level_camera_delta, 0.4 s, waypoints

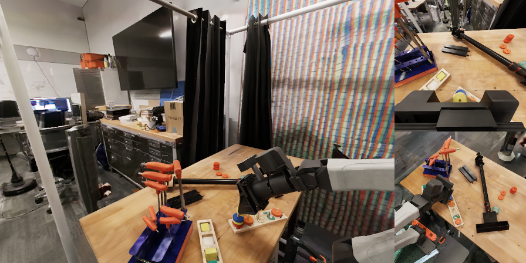R 147 388 455, -60 62 50, 67 5 74, 32. Camera 470, -1 24 97, 100 2 0

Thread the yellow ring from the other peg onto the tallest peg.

R497502503501500500490
